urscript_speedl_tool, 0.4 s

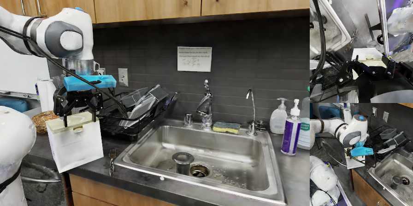R -253 255 617, -11 99 2, -81 -8 -58, 88. Camera 422, -1 29 96, 100 2 0

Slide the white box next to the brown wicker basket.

speedl(in_tool([0.074, -0.028, 0.229, -0.48, -0.91, 0.16]), a=5)
rq_move(0)
